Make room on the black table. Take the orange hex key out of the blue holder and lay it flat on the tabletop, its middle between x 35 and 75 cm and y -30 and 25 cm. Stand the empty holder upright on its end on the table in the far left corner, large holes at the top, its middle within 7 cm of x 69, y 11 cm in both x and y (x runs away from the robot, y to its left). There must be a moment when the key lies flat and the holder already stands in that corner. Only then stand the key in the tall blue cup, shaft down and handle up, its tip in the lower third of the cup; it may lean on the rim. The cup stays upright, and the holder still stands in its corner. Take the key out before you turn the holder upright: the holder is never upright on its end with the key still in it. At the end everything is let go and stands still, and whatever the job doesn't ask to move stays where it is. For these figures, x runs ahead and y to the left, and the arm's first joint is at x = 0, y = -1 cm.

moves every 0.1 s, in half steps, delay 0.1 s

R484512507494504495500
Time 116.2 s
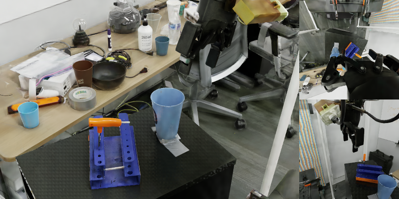C535 R527601419477597490433477430088e612504333

R466524513485508490500
R444538523476514482500
R423544532469518478500
R424540530469516478500
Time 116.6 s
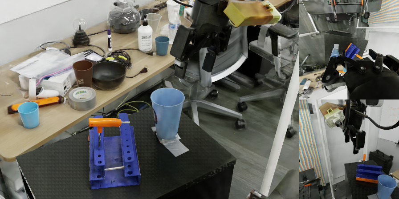C535 R525605419480597485429475433088e607502338

R420544535467516477495
R418544535465518476495
R426536531470516477495
R422538533468518476492
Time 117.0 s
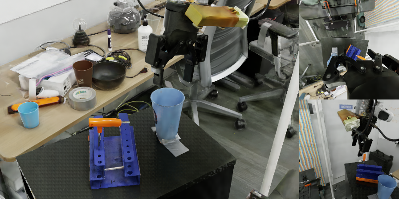C535 R516611422487596474423474442083e592500351

R418540535465518476491
R426534531470518480494
R422538533469518478492
R419540533467518477491
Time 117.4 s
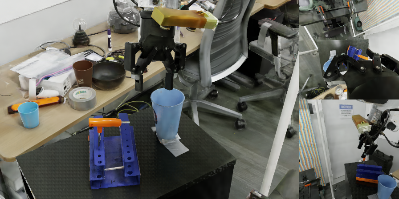C535 R507618426494592462416475452075e576503365

R426532531471516478494
R420536535470518477492
R418540535468518476492
R426534531470518480494
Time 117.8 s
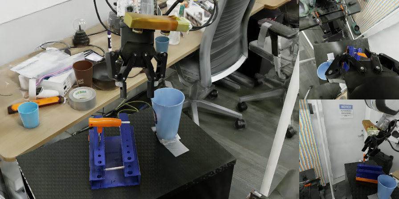C535 R498624430500586450410478462063e561511377

R423538537469518478491
R426536537469518478491
R429532537470516480492
R446522530478512486500
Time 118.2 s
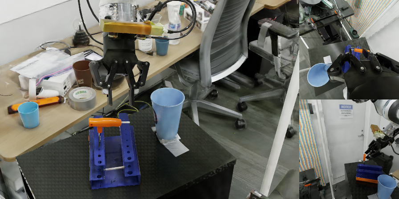C535 R487631433504577437405483474048e549525389

R453518528480510486500
R456510523482510487500
R458504522483510489500
R462504520487510491500
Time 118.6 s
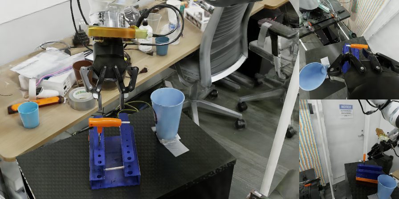C535 R482635435506572431403487479048e543536396

R467504517488508492500
R471502515488508492500
R474498512488508492500
R474498512488508492500
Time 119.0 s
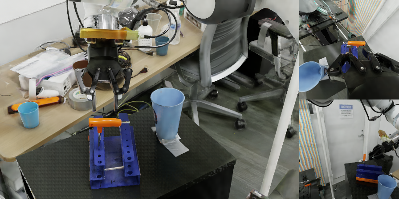C535 R478638437506568427402489482048e541545401

R474498512490506494500
R479496509491506495500
R485494508493504496500
R490492505494504498500
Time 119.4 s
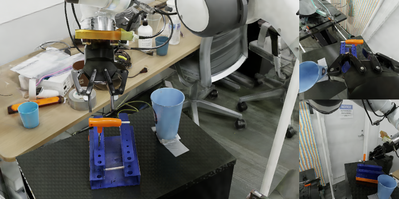C535 R476639438506566425402491485048e540551403

R492488503
R493486502
R492486501
R493490502
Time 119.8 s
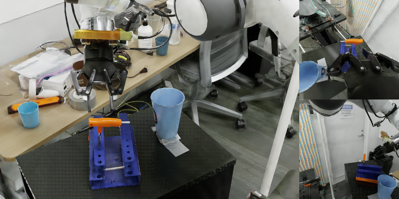C535 R475639439506565424401492485048e539553404

R496494502
hold
hold
hold
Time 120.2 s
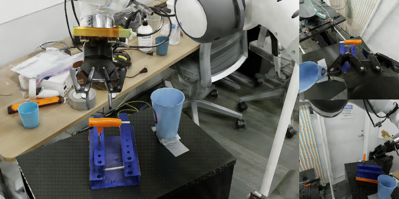C535 R474638439505564423401492487048e540555405

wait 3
R501516480
R501532462
R503544450
R503548444
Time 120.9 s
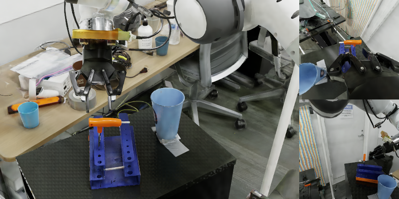C535 R474639438506563422401492487048e539555405

R504542446
R507534448505500504500
R511524457506500505500
R514520462506500505500
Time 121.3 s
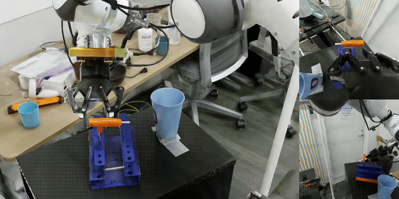C535 R473647430506562422401494488048e538553403

R515510473506498505500
R514504480505498507500
R510500488505498507500
R511500491505498507500
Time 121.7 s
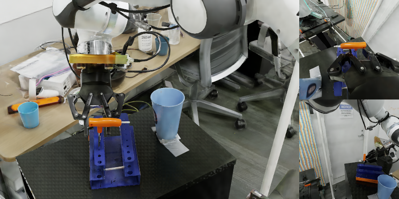C535 R474649427506562421401494488048e537551401

R509502492506498505460
R508502494506498505460
R511502491505498504460
R513506488502498501465
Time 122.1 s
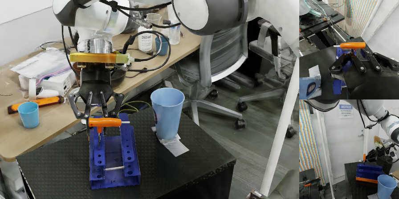C535 R473648428505563423401493488035e538549400

R516510487501498498475
R513512490500500497485
R510512495500500497489
R508512497498500496489
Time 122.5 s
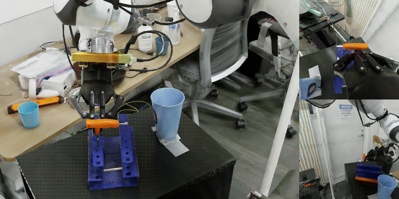C535 R474647427504564424401491487011e538546399

R507512498500500497489
R506512500
R506512500
R503512500
R503512500
R506484502
R509454505
R510420506
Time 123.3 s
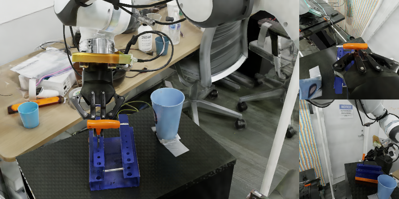C535 R475647426504564424401491487011e539545398

R512388505
R513366503
R514356502
R511392499
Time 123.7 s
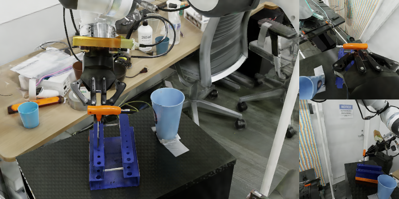C535 R475635427504565424401490487011e541540397

R510430498498500493490
R508466499498500493490
R508484499497500492490
R508488499497500492490
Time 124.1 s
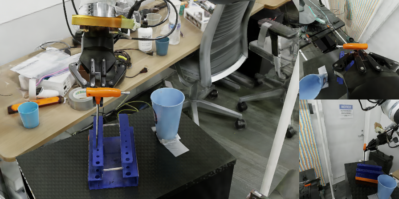C535 R476626427503565424401489487011e543535395

R506486500498500493490
R503486503
R499486504
R498488506
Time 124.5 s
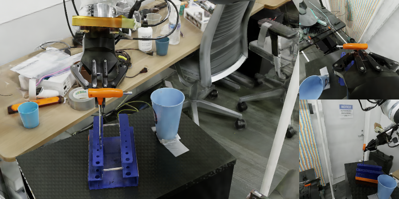C535 R477626426505564423401492487011e543535395

R496492505
R496496505
hold
hold
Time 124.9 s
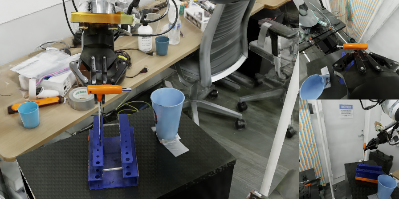C535 R477624427505564424401492487011e543535395

R500504500
R500506500
R498506499
R500504500
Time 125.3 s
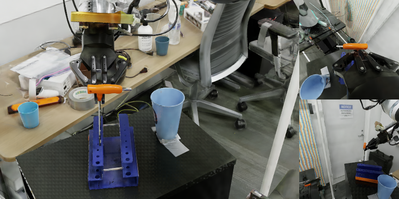C535 R477624427505564423401492487011e543535395

hold
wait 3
R503486503507502501490
R507472504516504500490
R529452506531506498490
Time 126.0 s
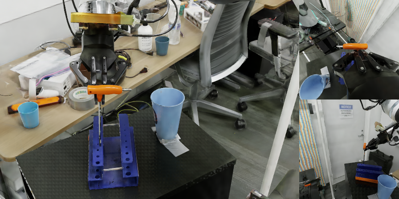C535 R477624427505564423401492487011e543535395

R552434507545510496490
R577432500548512496490
R593436490545512499490
R598450484540512500490
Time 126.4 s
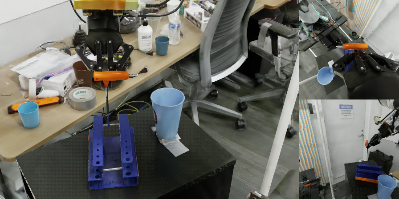C535 R481617432506576435401497488011e548526389

R606468483537512500490
R608482484537510500490
R610490486538510501490
R581496479527508502490
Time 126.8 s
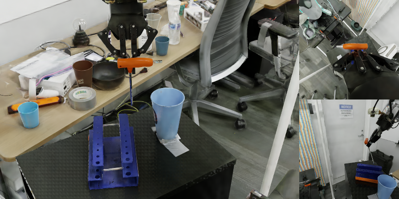C535 R496609435505588453400502492011e561511377

R579502478527508502490
R584508485531508503490
R593512490534508503490
R600518491537508503490
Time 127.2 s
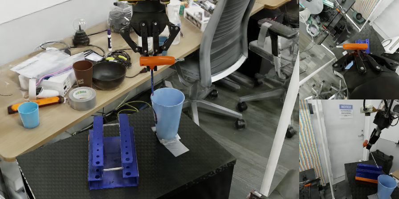C535 R507609437506594466400505496011e571505368

R601522489539508504490
R591524486536506504490
R585538486539506504490
R583548489541508504490
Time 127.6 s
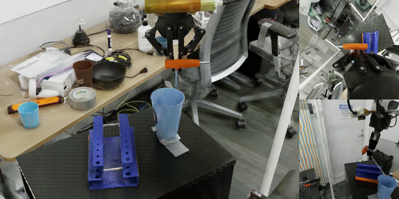C535 R520611440507598481400507500011e581501361

R567548486536506504490
R557560486537506506490
R550570488540506505490
R539564486535504506490
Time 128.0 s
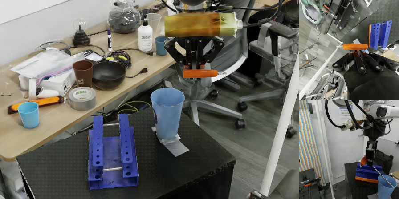C535 R530617442508600500401508506011e590500355

R528574482533504505490
R520580486536504504490
R513576488533504505490
R503588484533504505490
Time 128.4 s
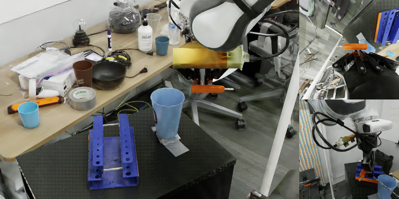C535 R536627445510598519401508511011e591500353

R496594486531504503490
R489600485530504505490
R480606483527504505490
R475610484525504505490
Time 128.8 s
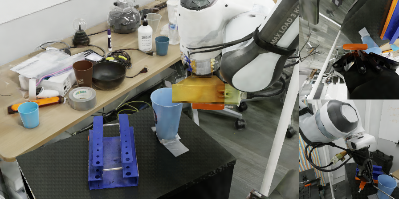C535 R538639446514590540402508516011e584501359

R469610487525504505490
R469586487516502506490
R472586489513502503490
R474584488512500502490
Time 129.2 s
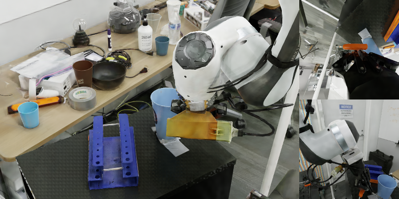C535 R536653447514584553402504520011e575505370

R475584486510500501490
R480568480
R484562479
R490554478
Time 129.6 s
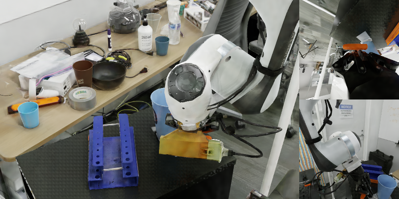C535 R533662448514580558402502522011e567510379

R494548476
R496544473
R498536472
R498532472
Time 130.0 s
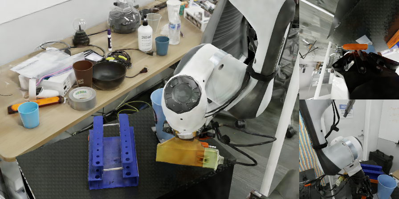C535 R532668449514580558402501522011e563513383

R498528472
R501526472
R502526470
R502528470
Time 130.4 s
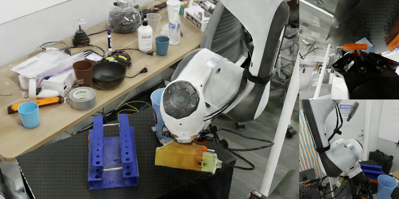C535 R531671449514580558402501522011e561515385

R502524470
R502520470e501506508
R502514470e503502505
R505510470
